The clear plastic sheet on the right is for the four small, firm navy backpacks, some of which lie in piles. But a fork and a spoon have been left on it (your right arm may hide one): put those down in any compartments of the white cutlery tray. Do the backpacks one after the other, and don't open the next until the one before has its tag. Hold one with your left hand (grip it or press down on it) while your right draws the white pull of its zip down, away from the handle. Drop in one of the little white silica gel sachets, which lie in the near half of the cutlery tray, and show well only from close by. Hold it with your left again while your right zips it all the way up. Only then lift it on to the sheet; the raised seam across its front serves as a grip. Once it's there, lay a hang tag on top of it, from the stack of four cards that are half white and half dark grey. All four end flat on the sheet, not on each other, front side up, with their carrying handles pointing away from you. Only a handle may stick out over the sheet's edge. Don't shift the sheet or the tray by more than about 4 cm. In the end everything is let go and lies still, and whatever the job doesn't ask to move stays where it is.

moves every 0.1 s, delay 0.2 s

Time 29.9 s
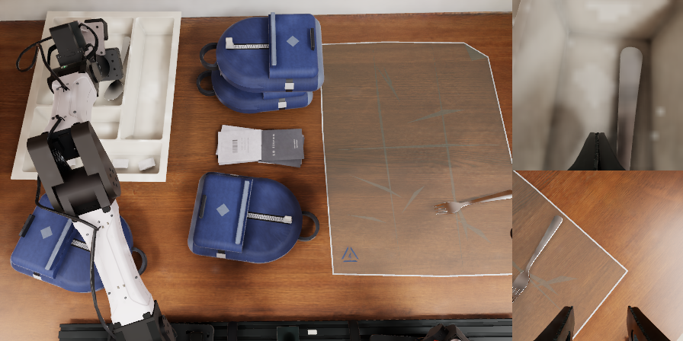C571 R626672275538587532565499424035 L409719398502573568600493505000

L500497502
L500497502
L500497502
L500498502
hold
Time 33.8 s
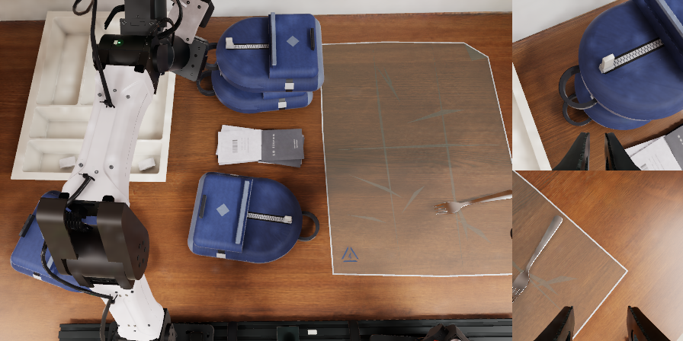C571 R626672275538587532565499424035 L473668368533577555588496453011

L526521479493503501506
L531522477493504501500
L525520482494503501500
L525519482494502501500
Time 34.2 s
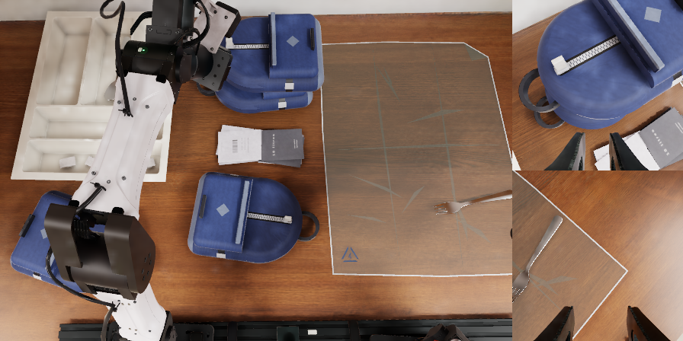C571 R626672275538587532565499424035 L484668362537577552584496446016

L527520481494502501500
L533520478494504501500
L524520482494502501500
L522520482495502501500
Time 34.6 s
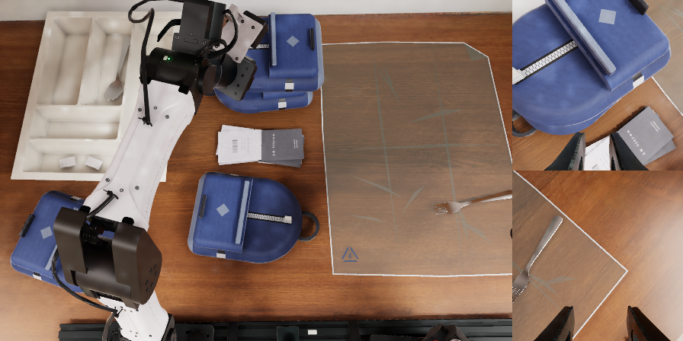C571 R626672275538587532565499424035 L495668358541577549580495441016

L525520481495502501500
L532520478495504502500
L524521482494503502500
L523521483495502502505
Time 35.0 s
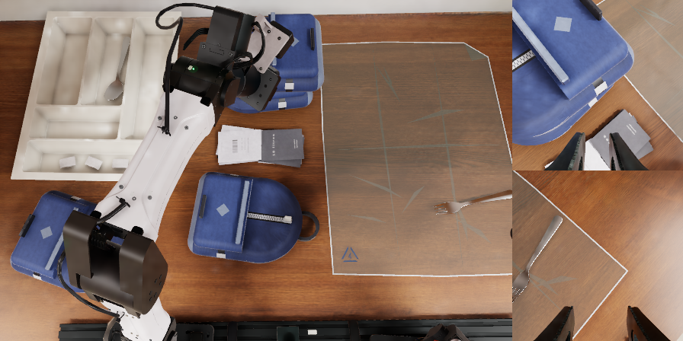C571 R626672275538587532565499424035 L506668353545576547576495435016

L525521482495502502505
L531522479495503502500
L523522482494502502500
L522523484494502502500
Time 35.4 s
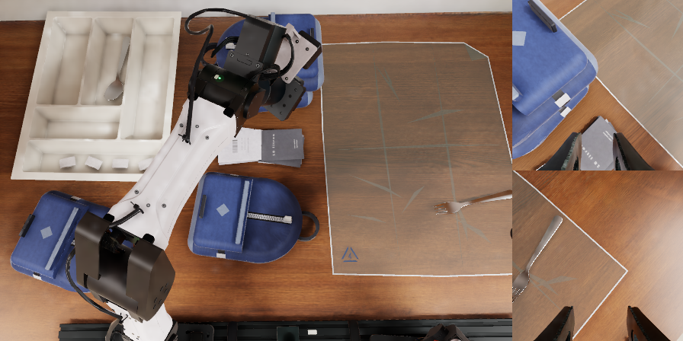C571 R626672275538587532565499424035 L517667348548575544572495430021

L525524484495503502500
L532524482495504502500
L525525484495503503500
L525528486495502503500
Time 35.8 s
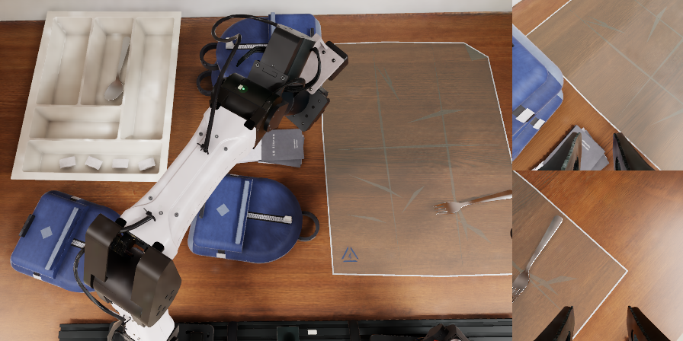C571 R626672275538587532565499424035 L527666342553574542567494426021

L528529488495502503500
L534532485495503504500
L526533490494502504500
L527533492495502504505
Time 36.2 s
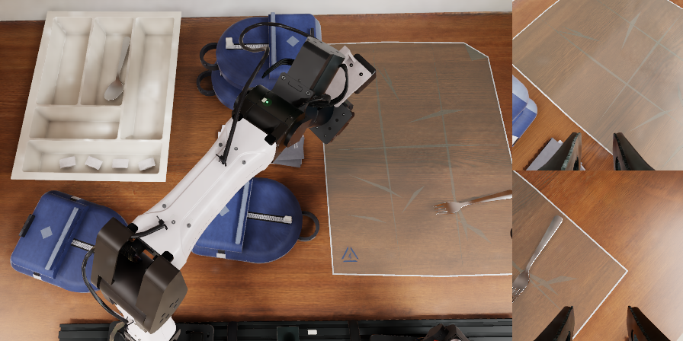C571 R626672275538587532565499424035 L537665336557573539561494421021

L530531492497503503505
L536532489497504503500
L528533490496503504500
L527536491496502503500
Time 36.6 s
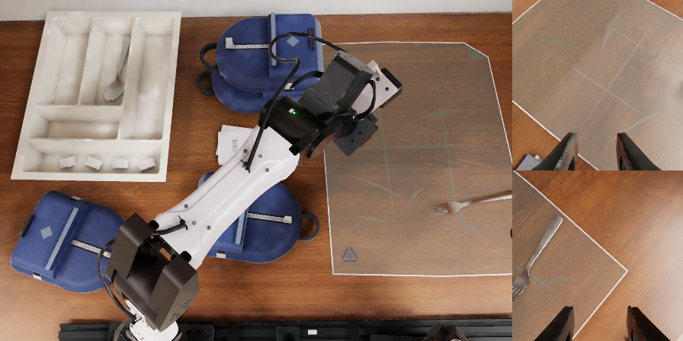C571 R626672275538587532565499424035 L547668332560572536556494417025

L530537491497502503500
L535541487497504503500
L526541489496503505500
L524542491496502505500
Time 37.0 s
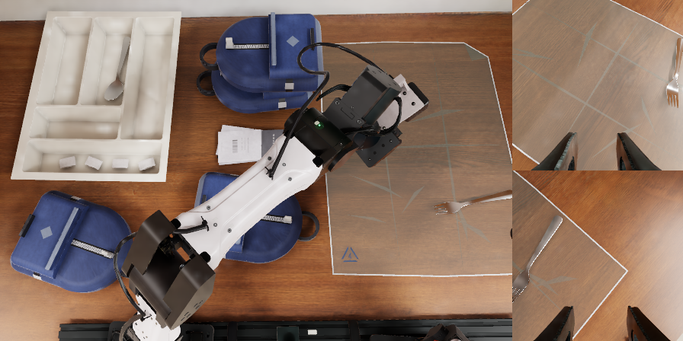C571 R626672275538587532565499424035 L558670327564570533550494414025

L527541492498503503500
L534544489498504503500
L524544489497503505500
L524547490497503505505
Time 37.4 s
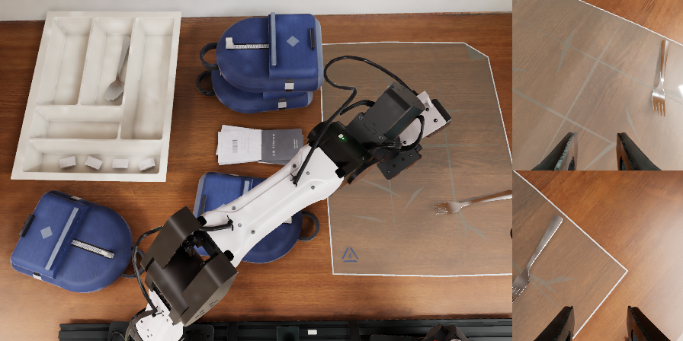C571 R626672275538587532565499424035 L568674323567568530545495411025

L526546491498503504505
L531551488499504504500
L522549489498503505500
L522549489498503505500
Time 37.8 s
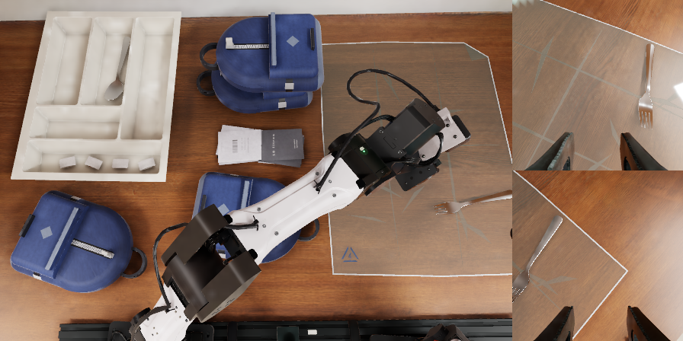C571 R626672275538587532565499424035 L577679319570566527539496408030

L525547491499503504500
L531551488500504504500
L521550489498503506500
L519550489499503506500
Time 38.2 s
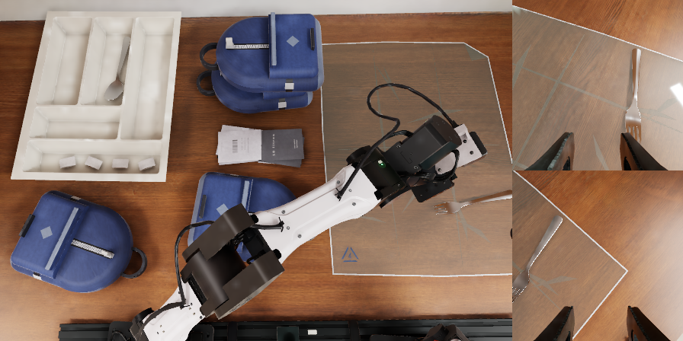C571 R626672275538587532565499424035 L587684315573564524534496406030

L519545493500503504500
L520544493500503504500
L516546491499503505500
L513545491499502506500
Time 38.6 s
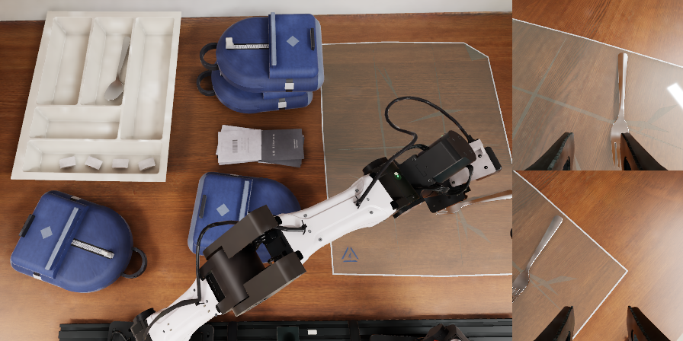C571 R626672275538587532565499424035 L594690312575562522530497405030

L509541494499501506500
L508539496499501505500
L506538497500501505500
L505540497499501506500
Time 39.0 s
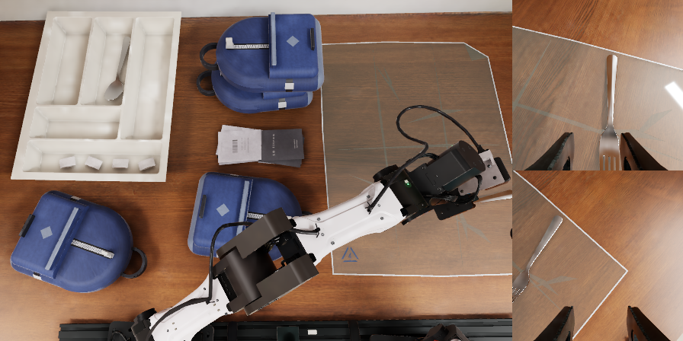C571 R626672275538587532565499424035 L599693309576562520527498404030

L505541496499501506500
L506541495499501506500
L505541495499501506500
L503539497499500506500
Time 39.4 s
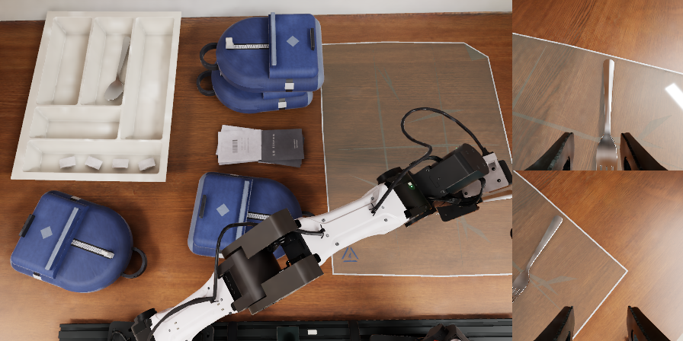C571 R626672275538587532565499424035 L602694308577561519525499403030

L500537498498500506500
L499536499498499506500
L499535500498499506500
L499536500498499506500
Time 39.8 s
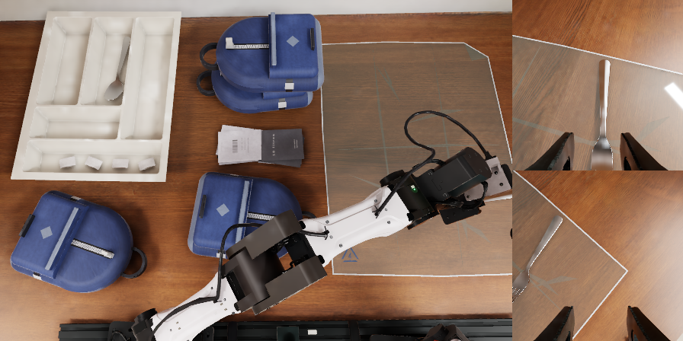C571 R626672275538587532565499424035 L603695307577561519524499403030

L499536500498499506500
L497533499498499506500
L497522499499500504500
L498508499
L499502499
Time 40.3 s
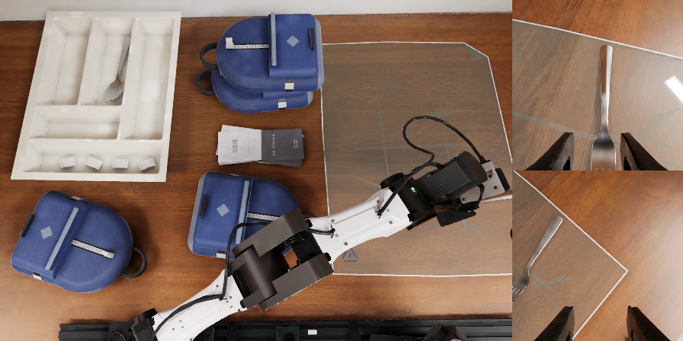C571 R626672275538587532565499424035 L603703307574564518525499403030

L499502499
L499502499
L499502499
L499502499
L499502499
L499502499
L499502499
L499502499
L499502499
L499502500
L499502499
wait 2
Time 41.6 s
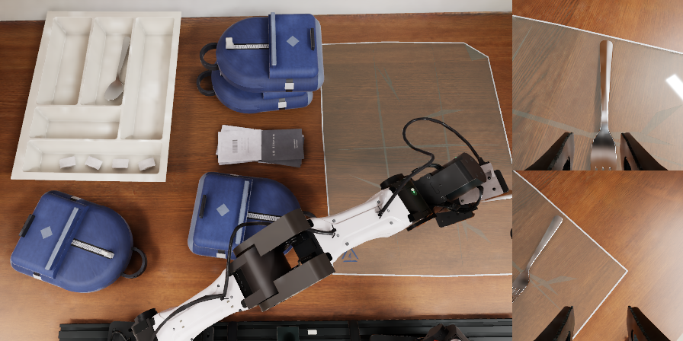C571 R626672275538587532565499424035 L603704307574565518525499403030

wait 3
L505505500
L510512500500501500500
L519522501500502501500
L525525502
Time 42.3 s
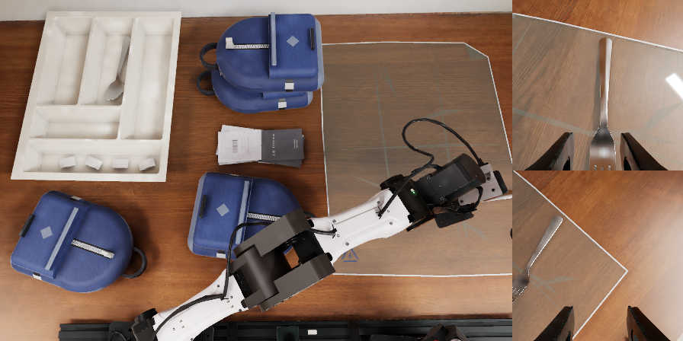C571 R626672275538587532565499424035 L603705307574565518524499403030

L525520503501503500500
L520510503
L517503505
L515500506
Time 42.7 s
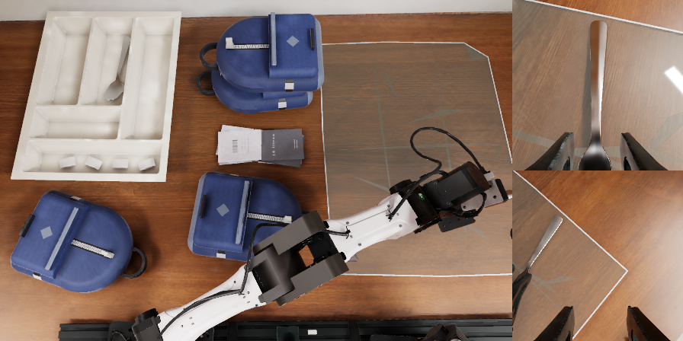C571 R626672275538587532565499424035 L609716306572568516522499403030

L514501505
L512503503
L509501503
L508500504
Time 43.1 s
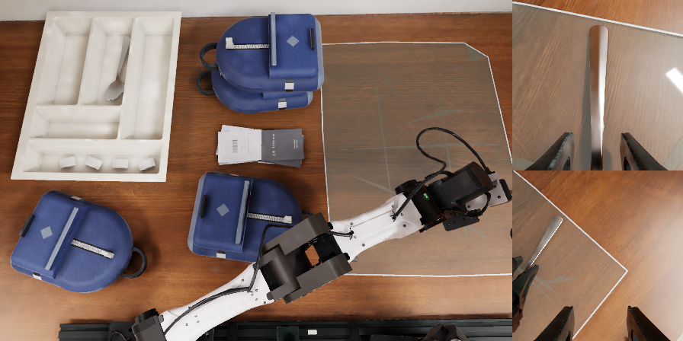C571 R626672275538587532565499424035 L612719308573567516522500402030

L509499505
L509499505
L508500504
L506500503
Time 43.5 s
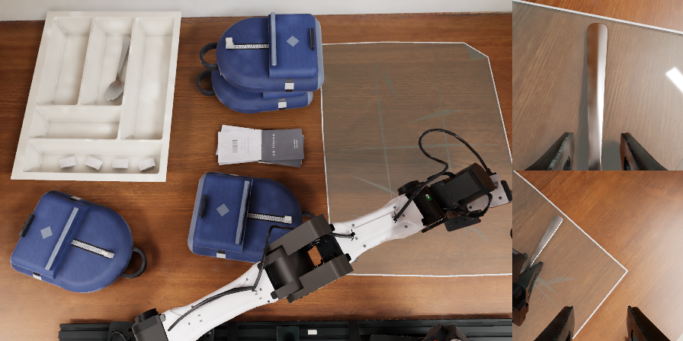C571 R626672275538587532565499424035 L614721308573567516521500402030

L504500502
L503500502
L502500501
L502500502
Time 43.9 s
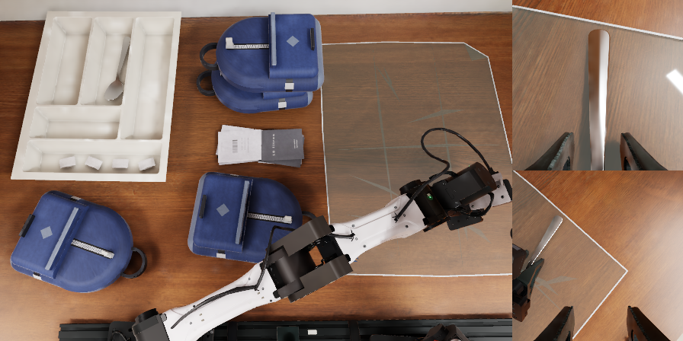C571 R626672275538587532565499424035 L615721308573566516521500402030

L502500502
L502500501
hold
L500500501499500500470
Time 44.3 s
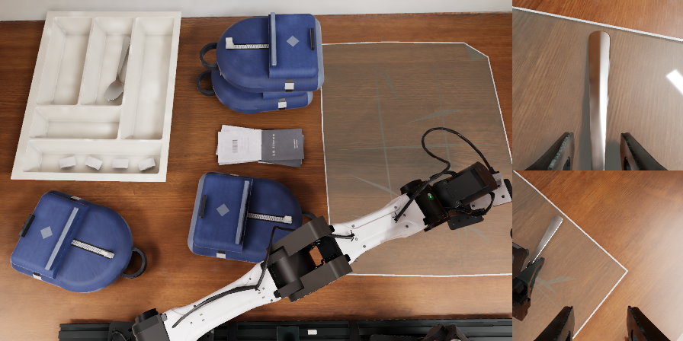C571 R626672275538587532565499424035 L616721309573566516521500402030

L500500500499500500470
L500500501500500500491
L500500501500500500492
L500500501500500500492
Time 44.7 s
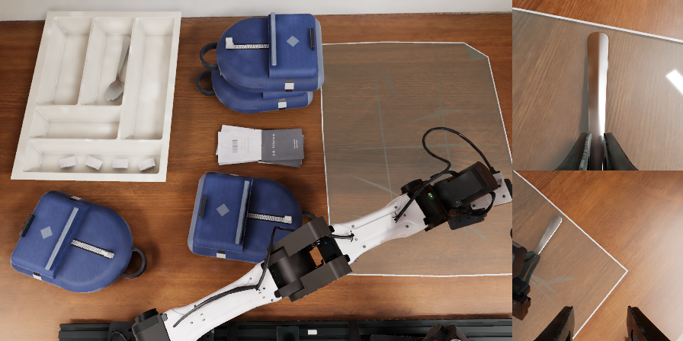C571 R626672275538587532565499424035 L616721309573566516521500402009

hold
hold
hold
hold
